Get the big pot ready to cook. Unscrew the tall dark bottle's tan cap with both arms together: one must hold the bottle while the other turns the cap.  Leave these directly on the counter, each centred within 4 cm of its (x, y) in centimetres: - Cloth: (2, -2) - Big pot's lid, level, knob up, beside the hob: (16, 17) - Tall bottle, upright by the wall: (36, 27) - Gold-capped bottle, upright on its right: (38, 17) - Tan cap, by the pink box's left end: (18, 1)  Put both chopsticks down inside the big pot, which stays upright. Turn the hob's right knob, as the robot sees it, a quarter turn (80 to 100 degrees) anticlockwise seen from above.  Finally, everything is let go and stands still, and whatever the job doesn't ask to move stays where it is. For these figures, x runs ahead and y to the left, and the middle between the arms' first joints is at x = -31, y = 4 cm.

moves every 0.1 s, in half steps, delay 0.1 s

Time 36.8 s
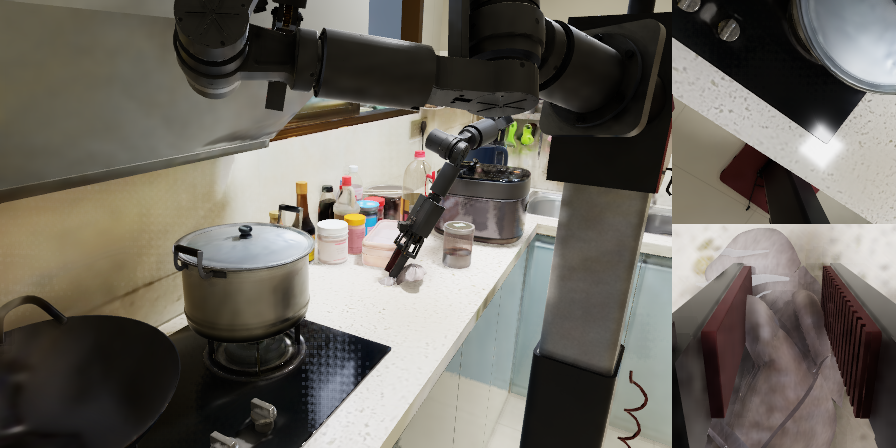C518 R538634553453587490479500598029e626537628 L478513421480597513491485598086e469490376

R531500500499494497500
R530502502499494497500
R530502502501494498500
R530500502
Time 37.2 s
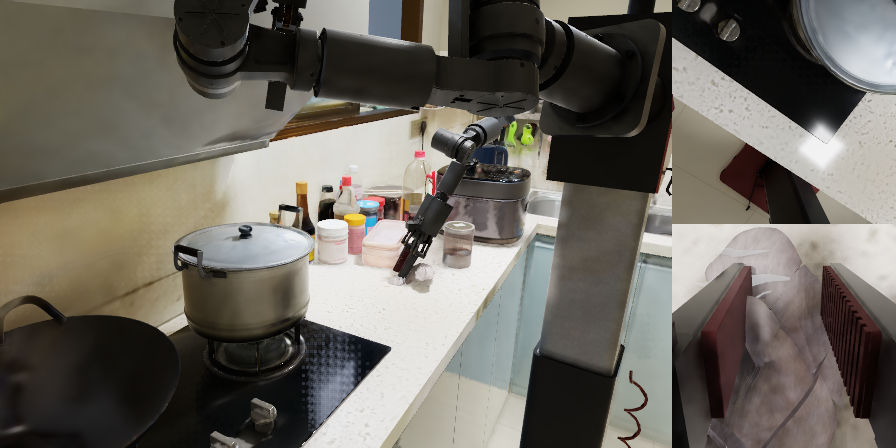C518 R544634553454588488475500597029e628536631 L478513421480597513491485598086e469490376

R529502501501496498500
R515502501500496500521
R505500503500498500521
R504502502500500500516
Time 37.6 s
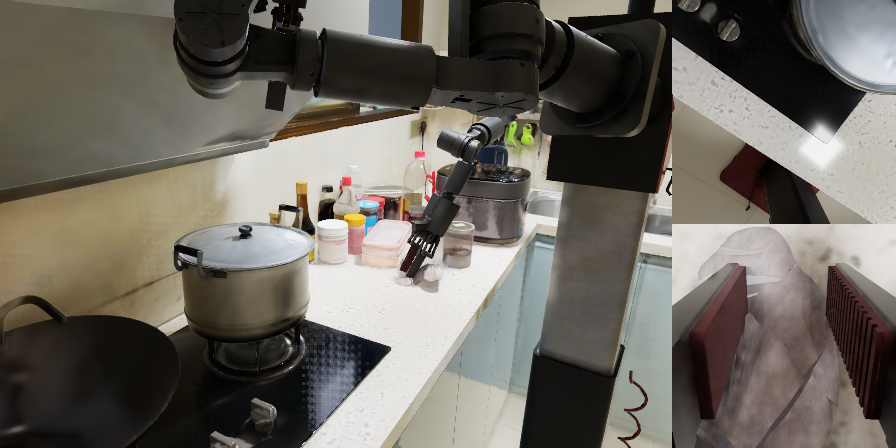C518 R548634554455588487473500596046e629536632 L478513421480597513491485598086e469490376

hold
hold
hold
hold
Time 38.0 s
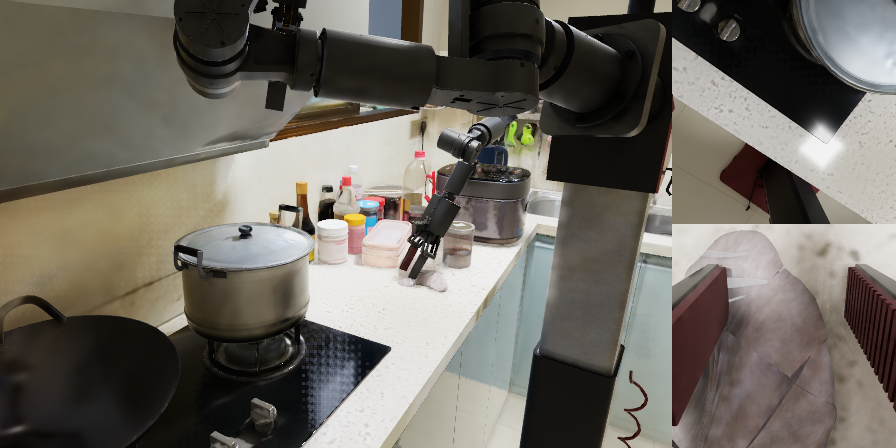C518 R548634554455588487473500596048e629535632 L478513421480597513491485598086e469490376

R500488496500500496513
R501478489502500492513
R499474488502500492510
R498472486501500494500
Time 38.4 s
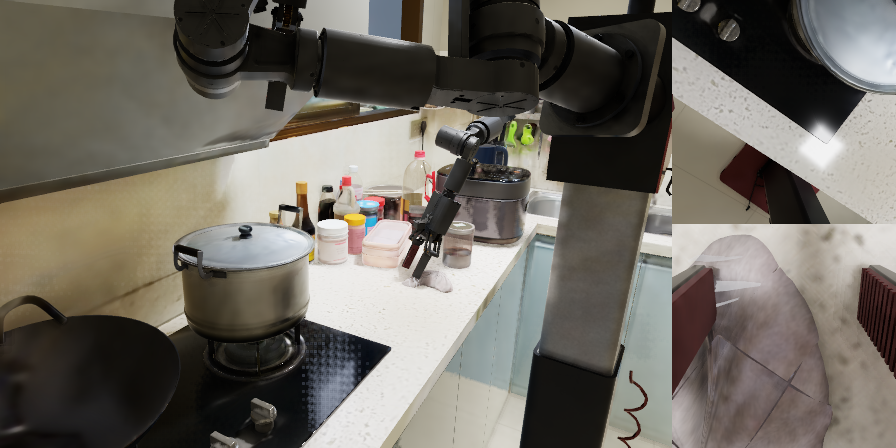C518 R550632553460591488473501596060e627534631 L478513421480597513491485598086e469490376

R499474488503500495500
R499474488503500495500
R498472486501500494500
R498472486501500494500
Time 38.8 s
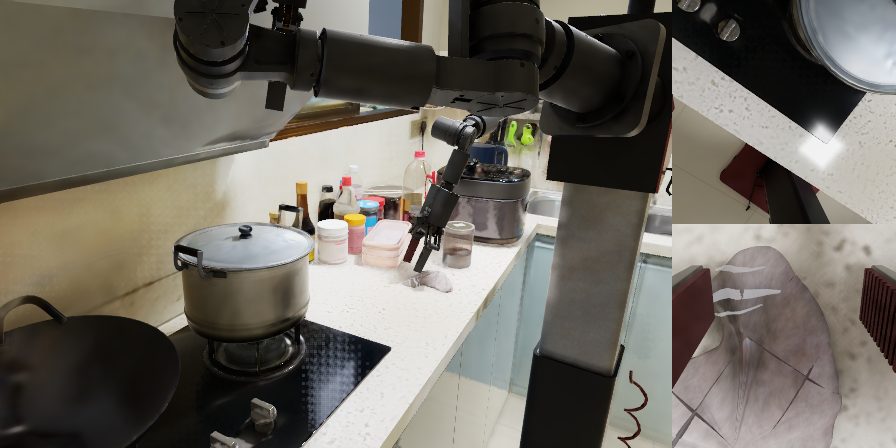C518 R550627550464593490474500596060e622531629 L478513421480597513491485598086e469490376

R499472488502500492500
R499474488502500492500
R497484492
R497496496
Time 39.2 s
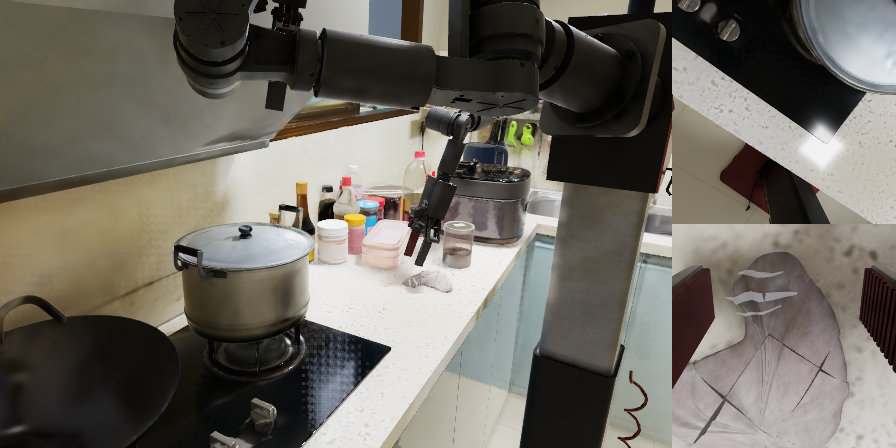C518 R550622548469595491474501597060e618530627 L478513421480597513491485598086e469490376

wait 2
L502502501e501502498
L507508504499506497500e502506496
L512514508498514495500e501512494
L518520513500520491500e503516490
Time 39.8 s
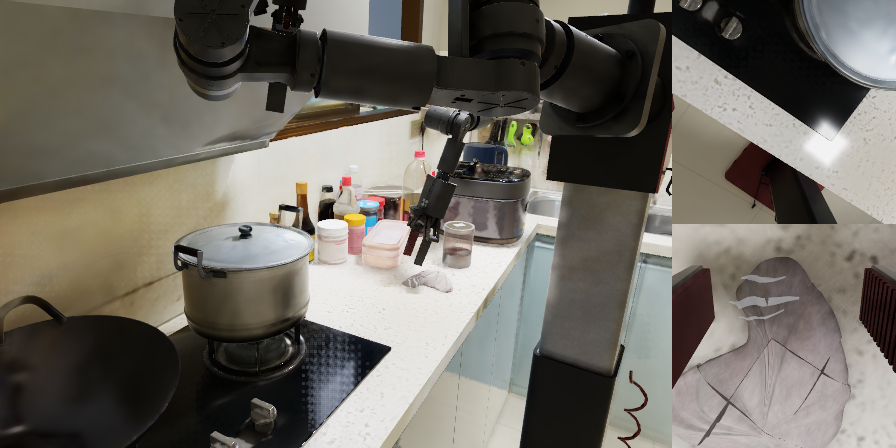C518 R550622548469595491474501597060e618529626 L479514422482598513496486599086e470491375

L523526516499524488500e505522485
L528530516500528487500e507524481
L530534515501532485500e510530476
L532534516504532484500e514532471
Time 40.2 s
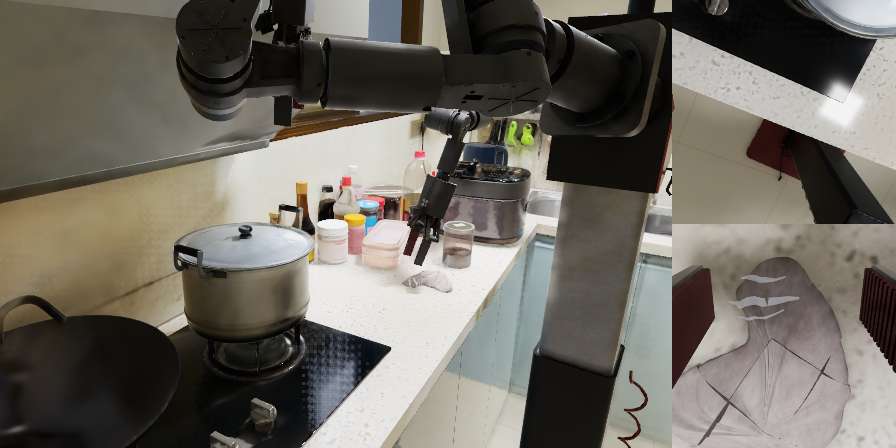C518 R550622548469595491474501597060e618529626 L484520426495599516518485597086e471496371

L534534517506532483500e517532466
L535532515508534484500e521530462
L534530512511532483500e526528457
L530528512513530484500e530526453
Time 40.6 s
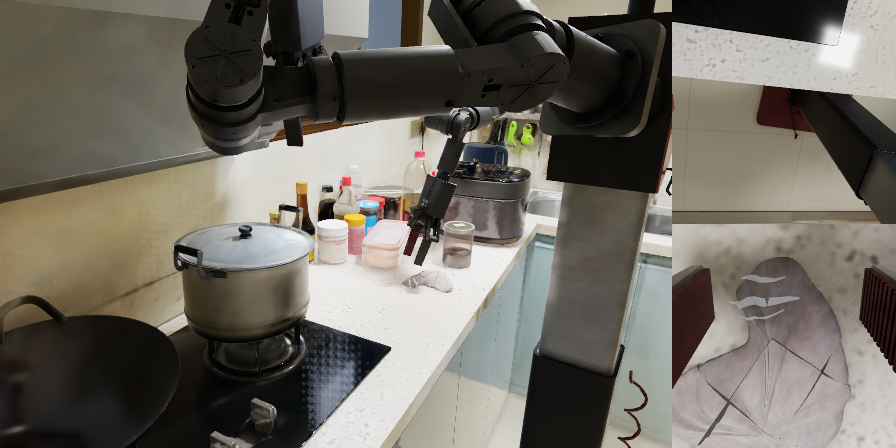C518 R550622548469595491474501597060e618529626 L491526429511597522541475588086e476501364

L524524510513526487500e535520448
L519520507516524490500e538514445
L511518505517520493500e543510445
L504514502515516496500e542502447
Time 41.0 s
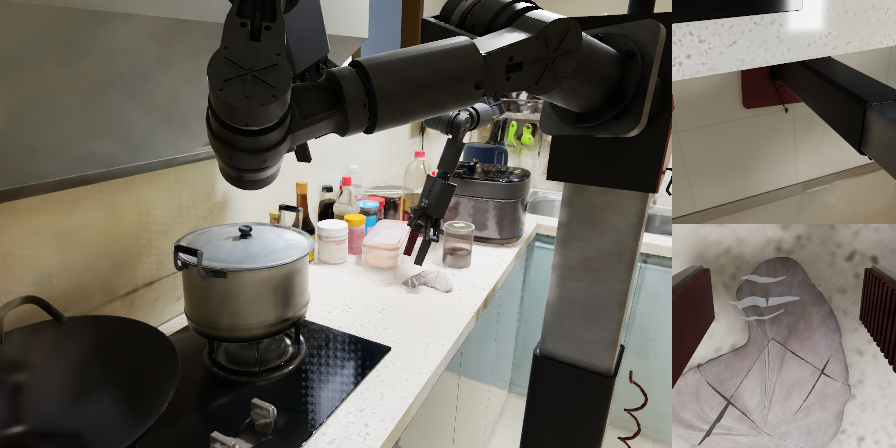C518 R550622548469595491474501597060e618529626 L495530432523592530556462574086e483505354

L498512499514514498500e543496450
L495510497513512500500e544492453
L489508495512510504500e541488458
L486506493509508504500e537484462
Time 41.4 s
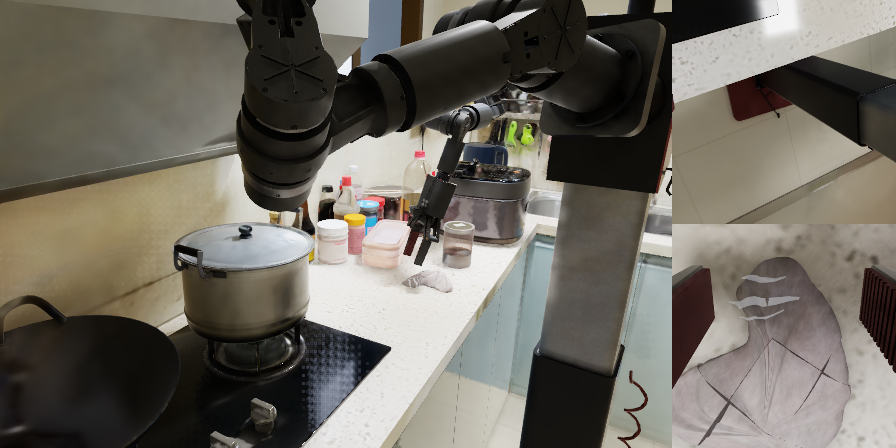C518 R550622548469595491474501597060e618529626 L494532432526589538564455562086e491504344

L486504493507506504500e533484470
L487504494506504505500e529486474
L489502495504502504500e522490482
L495502497e512494490
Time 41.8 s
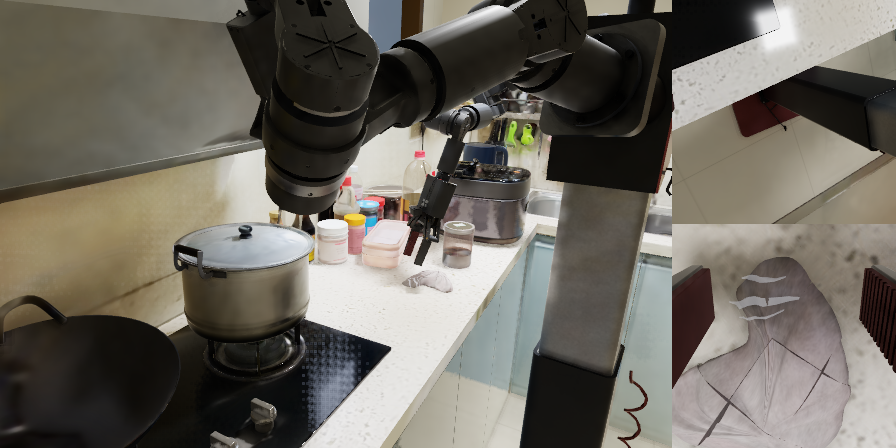C518 R550622548469595491474501597060e618529626 L492532431525588541569454556086e497501339

Le504498496
hold
hold
hold
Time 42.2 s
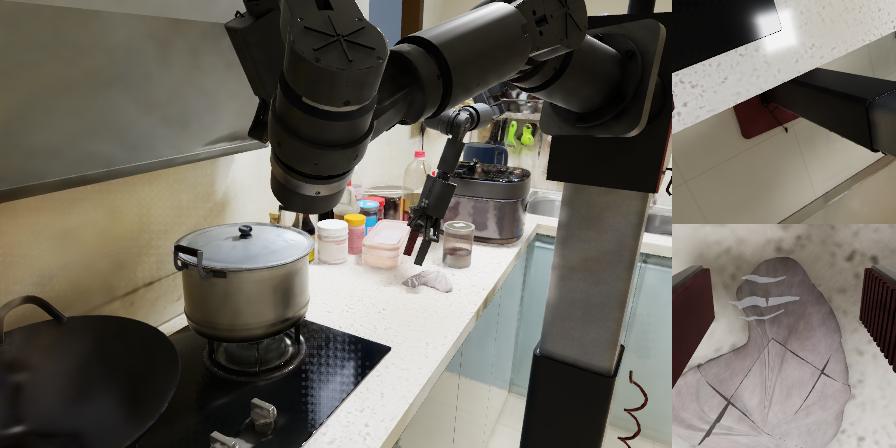C518 R550622548469595491474501597060e618529626 L491532431525588541568454557086e498501338

hold
L496502503502500501500e503504499
L492506512507504504500e505512498
L487514522513506504500e508520497
L479522534517508506500e513528496
L471528541520510510500e518534496
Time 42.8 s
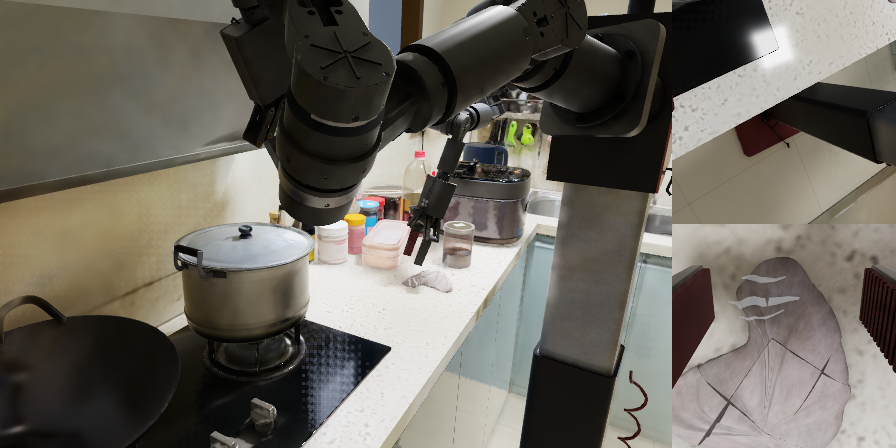C518 R550622548469595491474501597060e618529626 L488535436523585548573452548086e500505337

L466534546525510512500e523542494
L460538549528510516500e530548493
L455542549526510520500e533550496
L452546547526510524500e535552497
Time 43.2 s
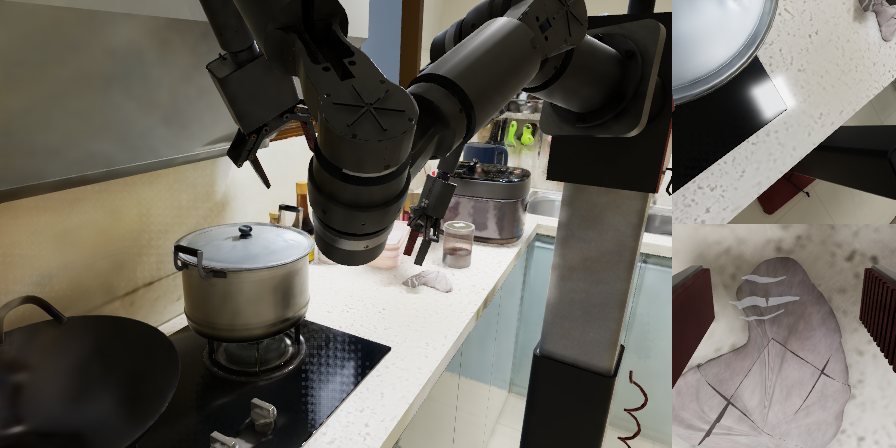C518 R550622548469595491474501597060e618529626 L479542446517576562584455532086e505514336

L451548545527510527500e542552496
L451548540524508528500e544552497
L451546536522506531500e545548500
L454546529520506532500e547546501
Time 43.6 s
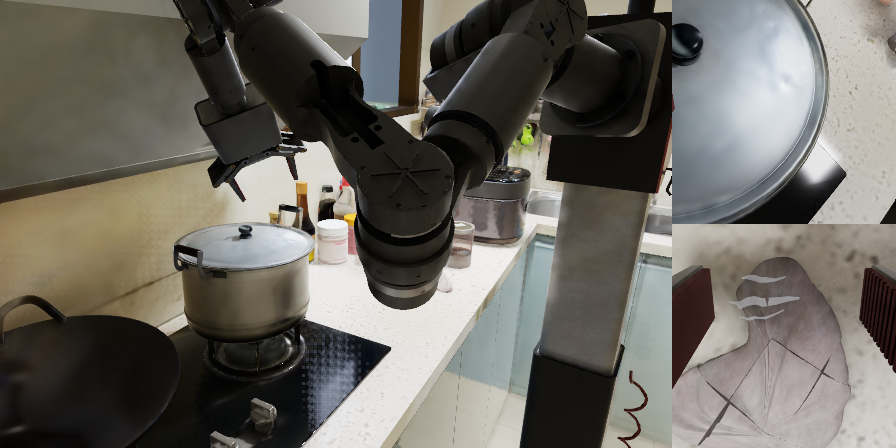C518 R550622548469595491474501597060e618529626 L468551455506566575595472517086e513524336

L462544523514504530500e544542502
L466538519511502528500e538536504
L470534514510502525500e537530503
L479528512508502520500e530524502
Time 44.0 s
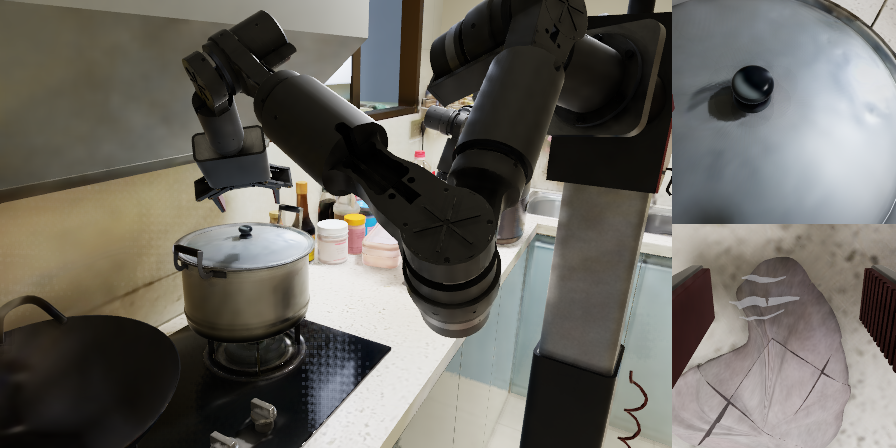C518 R550622548469595491474501597060e618529626 L460559460495559581599493512086e521532337

L485520508506502514500e521516502
L491512504503500508500e513510502
L497506501e506504501
hold
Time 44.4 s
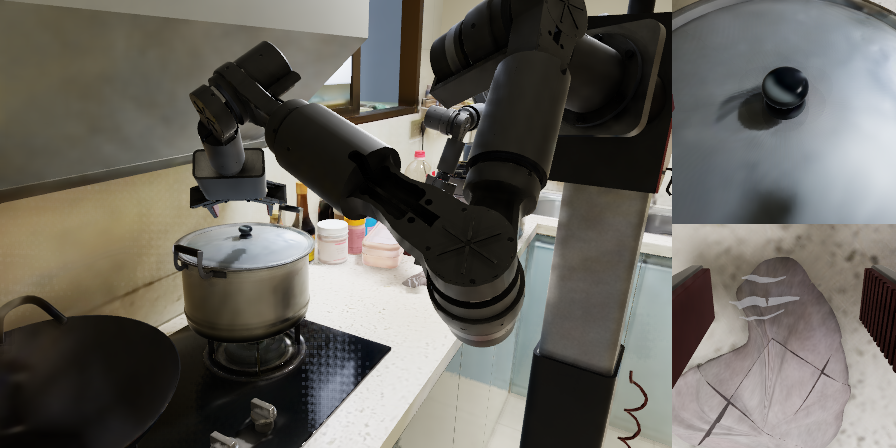C518 R550622548469595491474501597060e618529626 L457562461491556582599500511086e525534337

hold
hold
hold
L499510506500500500460
L497520514500500500460
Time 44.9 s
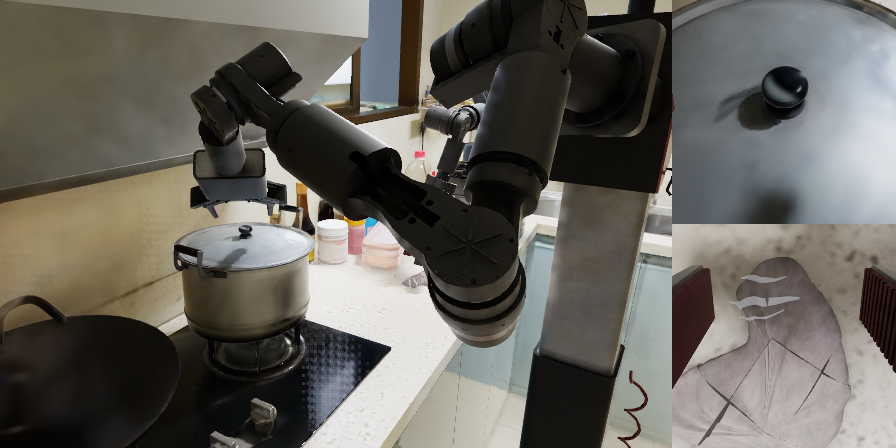C518 R550622548469595491474501597060e618529626 L458563461491556582599500511077e525535337

L498522517500500500466
L498522517500500500486
L496524516
L496524516
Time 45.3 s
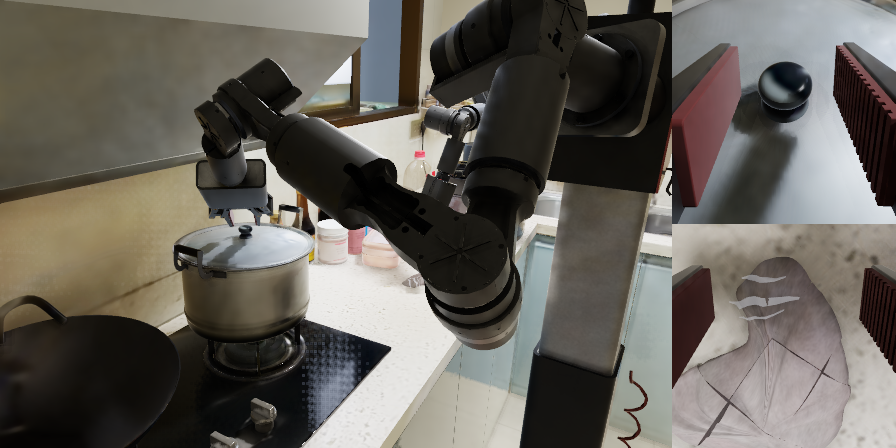C518 R550622548469595491474501597060e618529626 L457568465491556582599500512040e524537339

L498522517
L499512511e494496499
L501504503500500500460e496490496
L500502500500502500460
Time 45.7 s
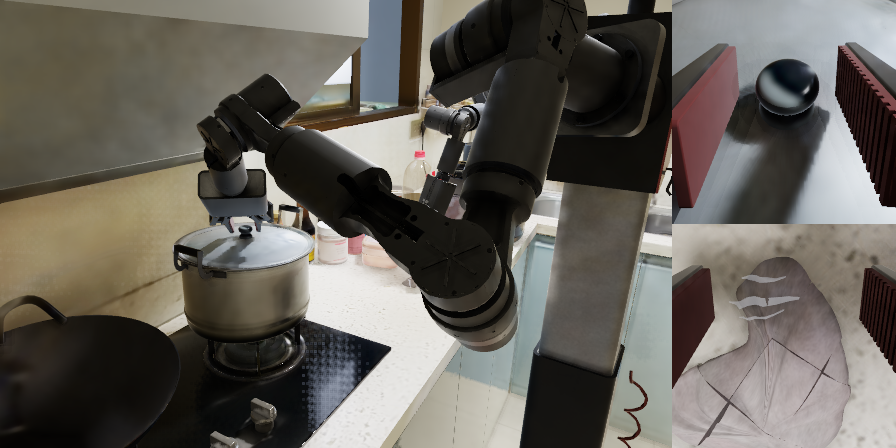C518 R550622548469595491474501597060e618529626 L456571467490556582599500512029e523538340

L500502500500502500471
L498500499500500500475
L500500500500500500476
L500500500500500500476
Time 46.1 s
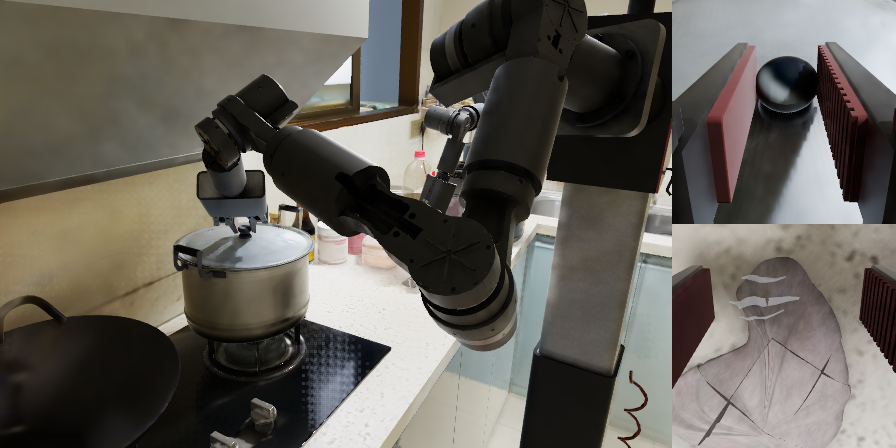C518 R550622548469595491474501597060e618529626 L456571467491556582599500511025e523537339

L500488500
L500476500
L500470500
L500470500
L500470500
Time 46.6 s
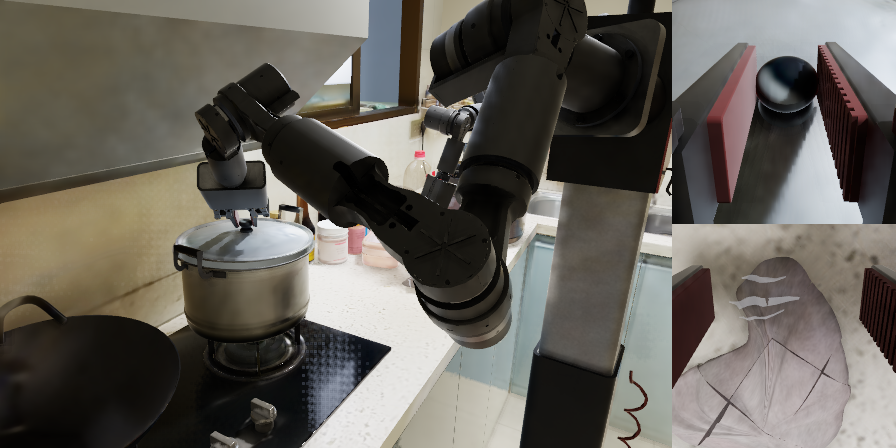C518 R550622548469595491474501597060e618529626 L457566467491556582599499511025e521535339

L500474500
L498474499
L499472502e489476490
L499470502e487474489
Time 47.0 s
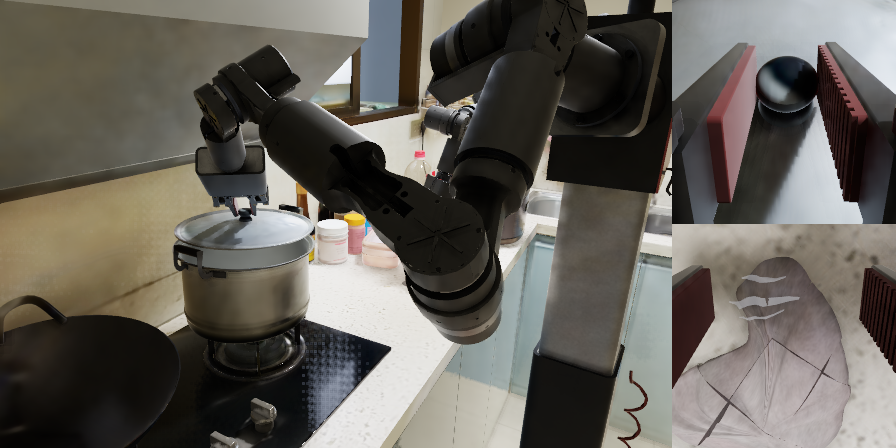C518 R550622548469595491474501597060e618529626 L457561467491556582599499511025e519532338

L500470500
L500470500
L498476499
L500486500
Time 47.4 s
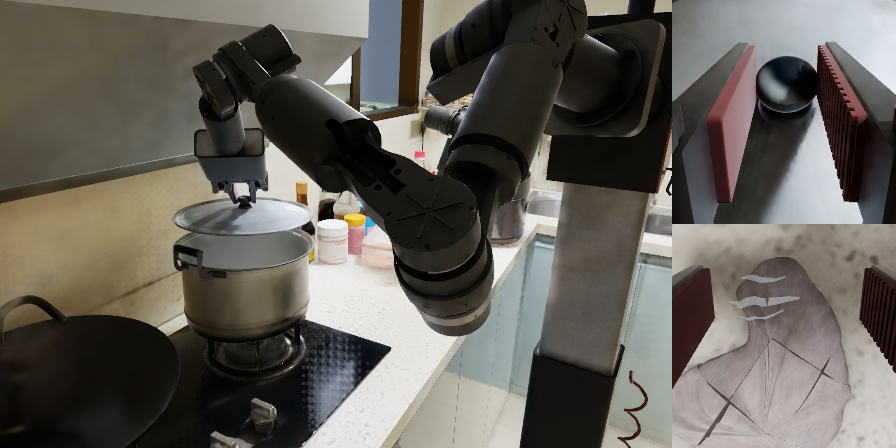C518 R550622548469595491474501597060e618529626 L457555467491557582599499511025e517529337

L500496500
hold
hold
L503498508e496500503
L512498530503504499490e486506511
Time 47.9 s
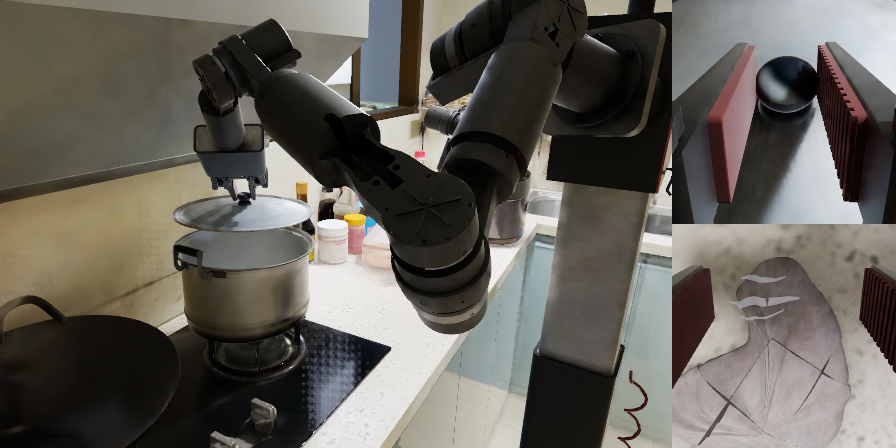C518 R550622548469595491474501597060e618529626 L457555467491557582599499511025e516529338

L527496558504510500490e471512521
L540494585507514499490e457514532
L555490605509518500490e447516543
L570488620509520500490e437516554
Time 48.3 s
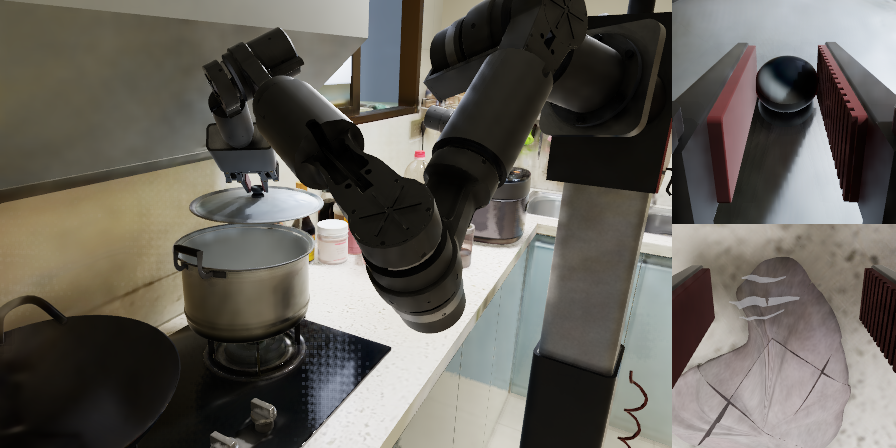C518 R550622548469595491474501597060e618529626 L465553483499553585600498502024e508531344

L582486626511524501490e431512562
L595484628510526503490e429506570
L602484622507526504490e427500575
L605484613505526507490e430492577
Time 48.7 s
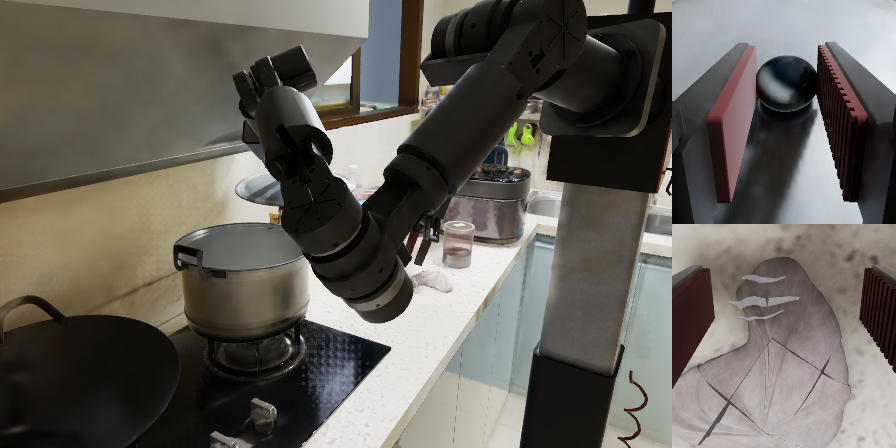C518 R550622548469595491474501597060e618529626 L484551509514547587599498485025e495532357

L607488600505524507490e435484577
L602492587504524509490e441478573
L593498573502522510490e446472572
L581502561502520510490e454470566
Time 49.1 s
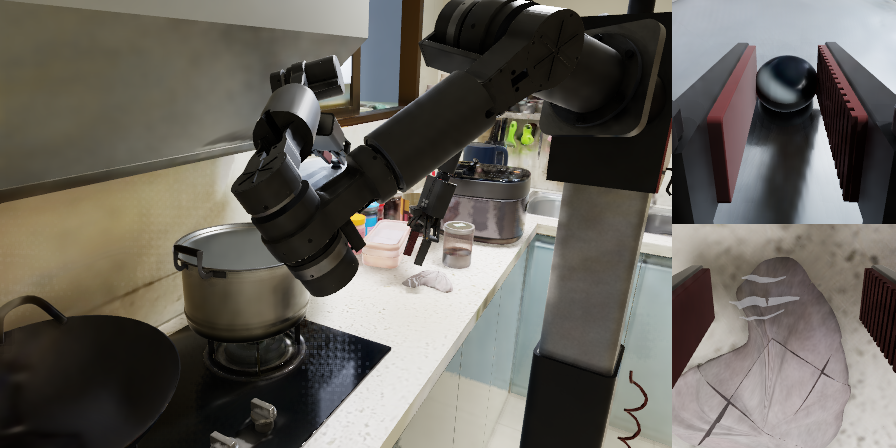C518 R550622548469595491474501597060e618529626 L505550528526546585595503469024e482528372

L570506548502516510490e461470556
L557506538501512507490e470470547
L542508528501512507490e476474539
L529506519501508507490e484480528
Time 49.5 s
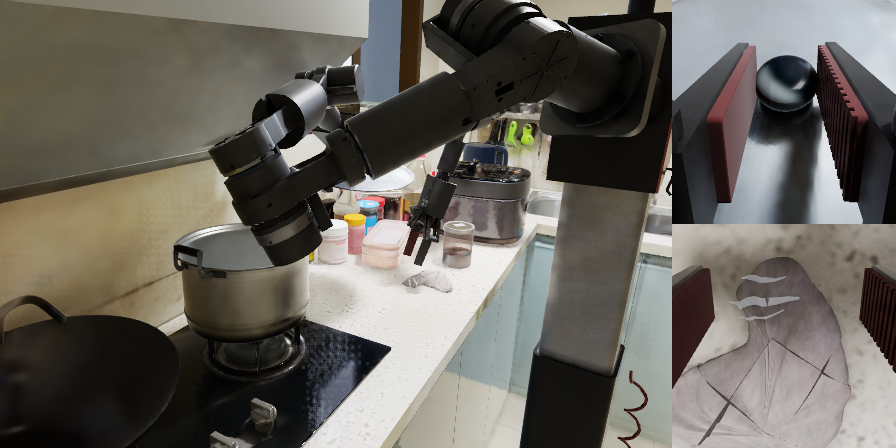C518 R550622548469595491474501597060e618529626 L517552536532547582591509460025e475523381

L515502510e490488515
L506500505e496494507
hold
hold
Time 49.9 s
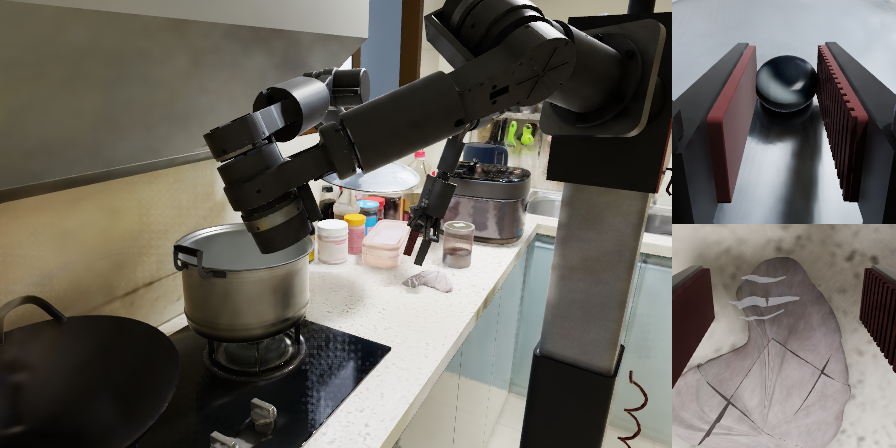C518 R550622548469595491474501597060e618529626 L519552537532548582591510459024e474521384

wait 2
L497502501e499502502
L493510505500498500490e504510502
L486522511499494497490e509524504
L481536515499490497490e516536504
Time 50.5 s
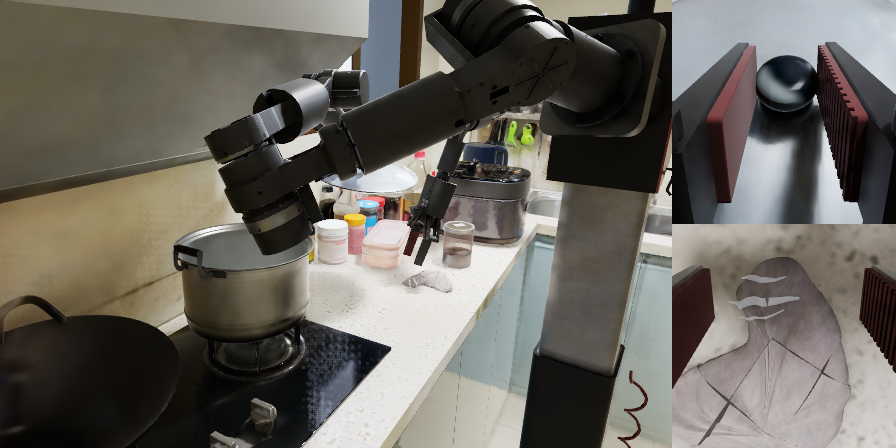C518 R550622548469595491474501597060e618529626 L517554538530548583591510461025e475524385

L476548517499488497490e521546502
L474560516499486497490e529556501
L470570516498482495490e537564498
L469578513498480495490e544568497
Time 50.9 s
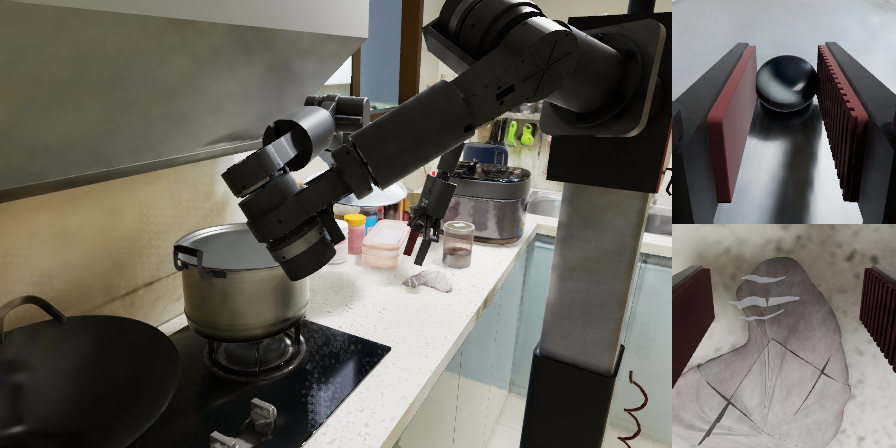C518 R550622548469595491474501597060e618529626 L510565542522548585595508471025e481534385

L470586507498480495490e553570493
L472592502496478496490e563572491
L475596496496476496490e568570489
L483598489496478496490e574566486
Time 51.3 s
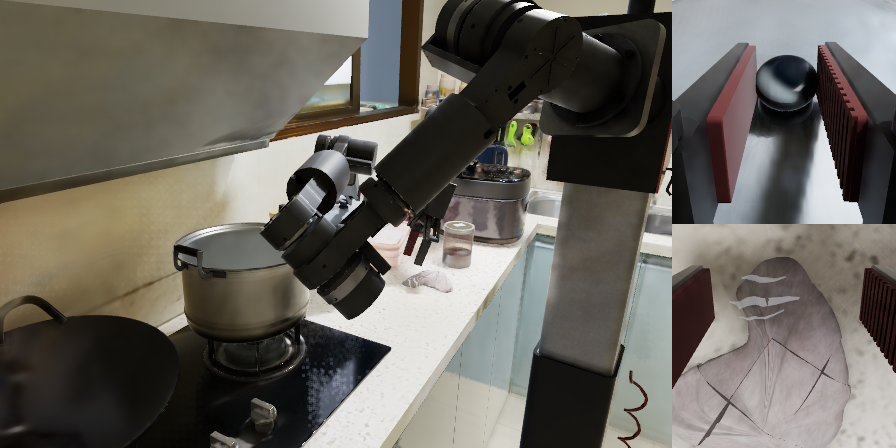C518 R550622548469595491474501597060e618529626 L503584543509549587599504488024e492548383

L487600482496478496490e580560484
L492598476494478495490e585554482
L499596470493478496490e585548482
L504588470495480497490e583540481
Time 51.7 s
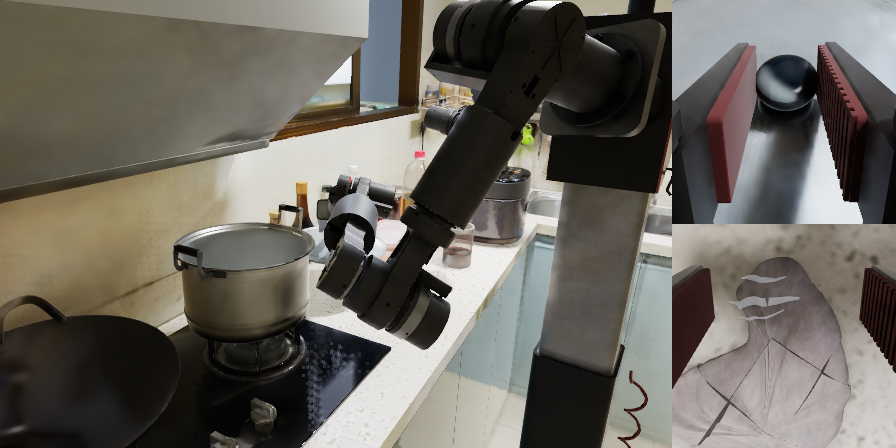C518 R550622548469595491474501597060e618529626 L500603539495552585600501505024e508559380

L509580469495482497490e580532482
L512570468495484497490e574526486
L512558470494488499490e564518487
L512546475495490497490e552514490
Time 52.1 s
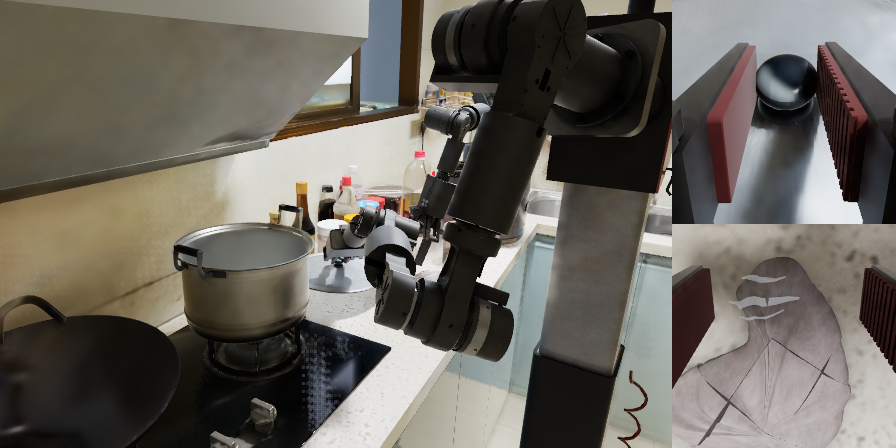C518 R550622548469595491474501597060e618529626 L502618532486556582599500517024e523565377

L512534481496492498490e539508493
L508520488e523504494
L504508496e510502498
hold
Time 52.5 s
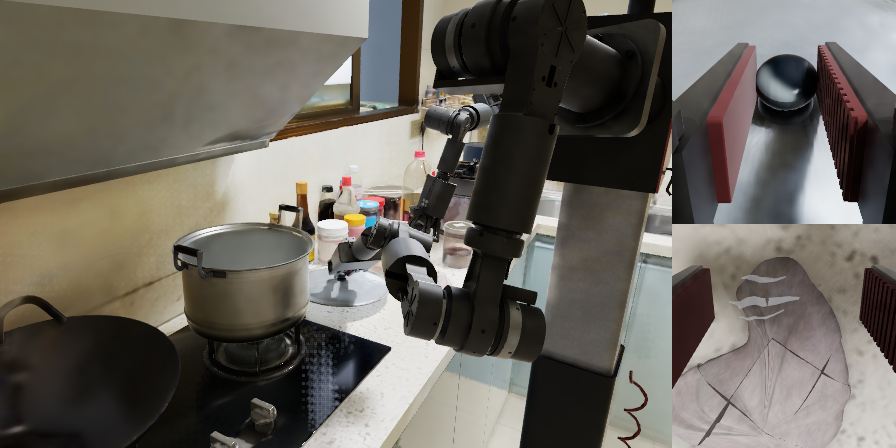C518 R550622548469595491474501597060e618529626 L503622530484557581598500520024e529567376

hold
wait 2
L500510500
L500520500
L500524500
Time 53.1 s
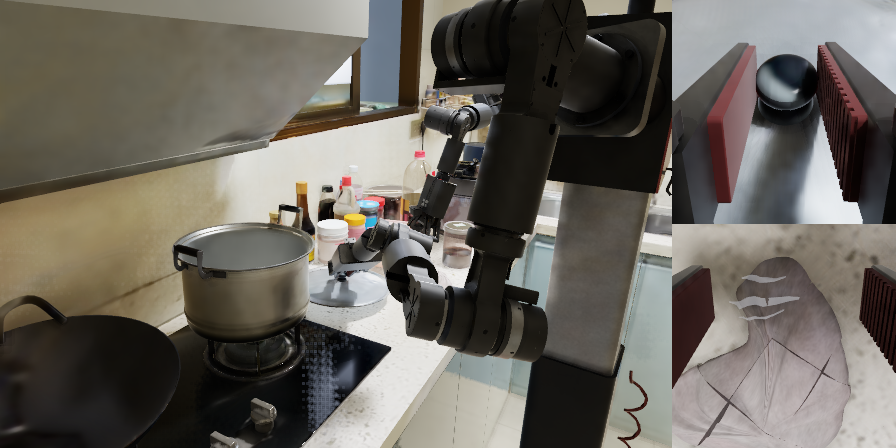C518 R550622548469595491474501597060e618529626 L503624530484557581598500520024e530567376

L500516500
L500512500
L500512500
L500508500500500500518
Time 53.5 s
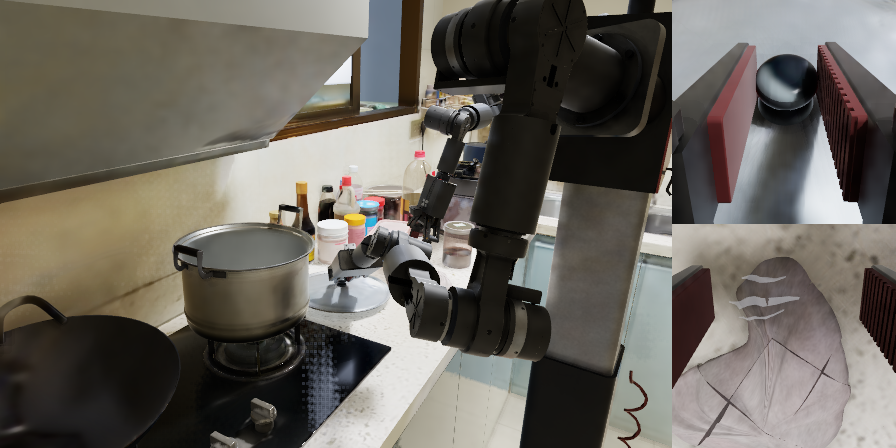C518 R550622548469595491474501597060e618529626 L503626531484556581598499520024e531567377

L501504498500500500518
L501502498500500500516
L500502500500500500505
hold
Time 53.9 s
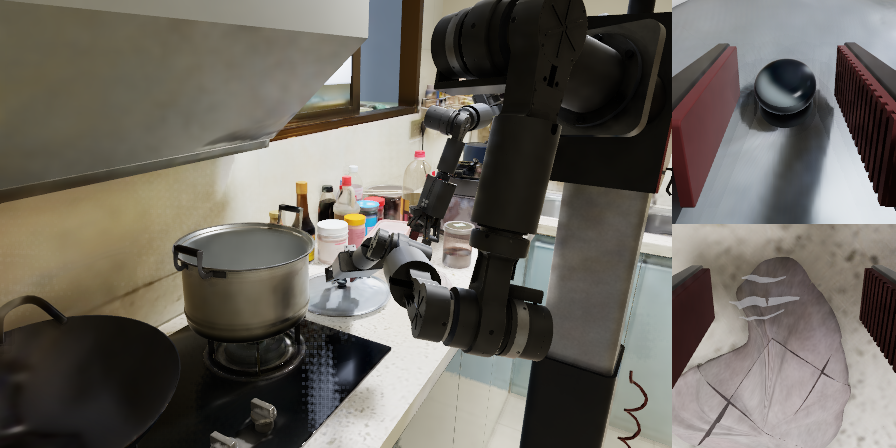C518 R550622548469595491474501597060e618529626 L503627530484556581598499520040e531567377

hold
hold
L500490496500500500515
L502478492500500500515
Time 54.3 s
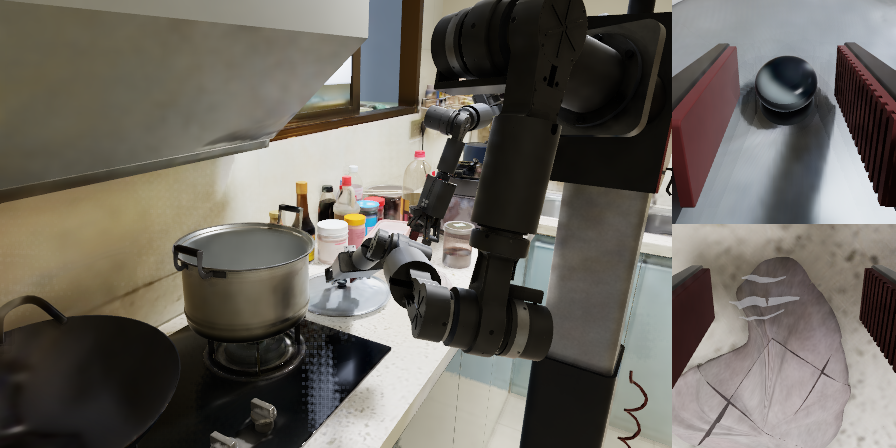C518 R550622548469595491474501597060e618529626 L503626530484556581598499520044e531567376

L502474492500500500511
L502474492
L501474489
L502480492
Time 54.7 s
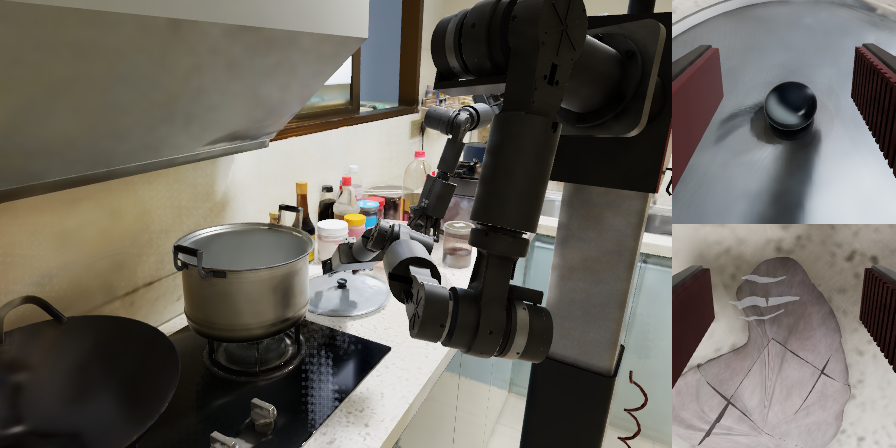C518 R550622548469595491474501597060e618529626 L503620529483555582598500520053e530566374

L500492496
hold
hold
hold
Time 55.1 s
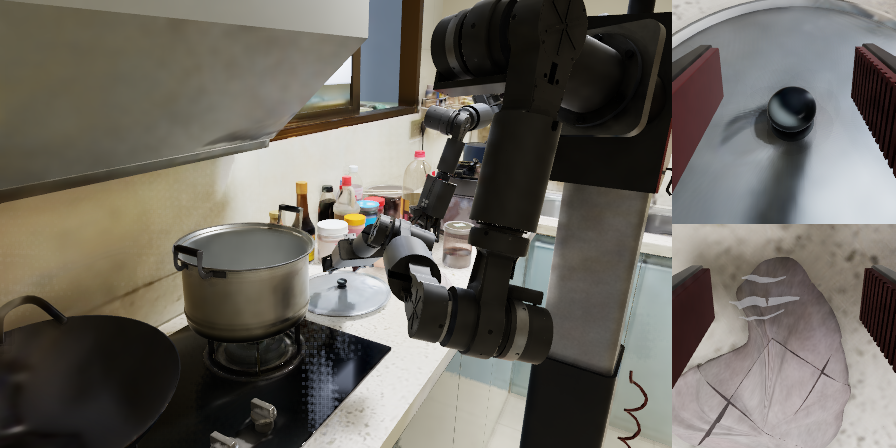C518 R550622548469595491474501597060e618529626 L503619528483556581598500520053e529566375

hold
L500502504e499502506
L496502516498496499500e493506519
L491502531498494499500e485510535
L485500548499492502500e478512549
L479496561501488503500e471512564
L471484572504486506500e468510573
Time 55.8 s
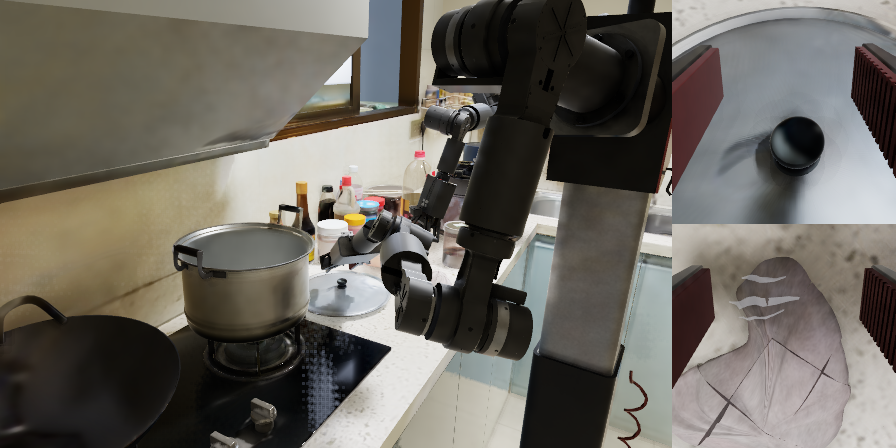C518 R550622548469595491474501597060e618529626 L500620537478557579596498528053e525568384

L464472581505484507500e465508583
L459456587509484509500e463502589
L454438591514482512500e463498591
L454424591518482513500e467492593
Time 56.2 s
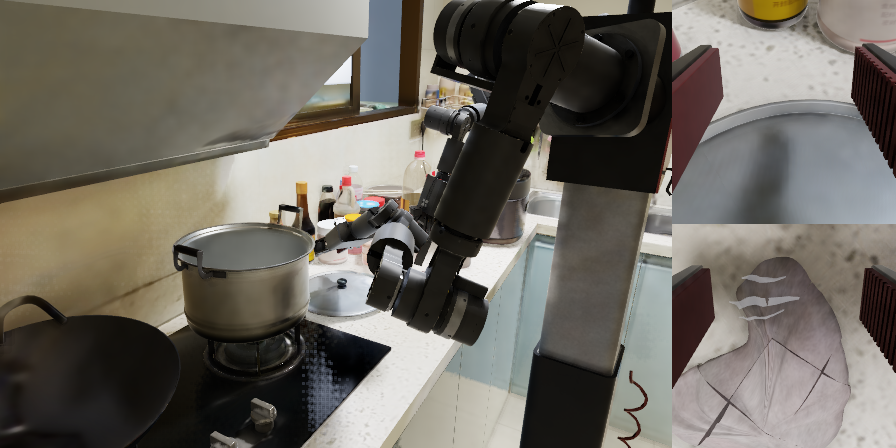C518 R550622548469595491474501597060e618529626 L491612553464550579591500542053e518569401

L458412589520484514500e469488589
L462406581521484512500e474484583
L470406570521486512500e479482574
L478412558519490512500e481482560
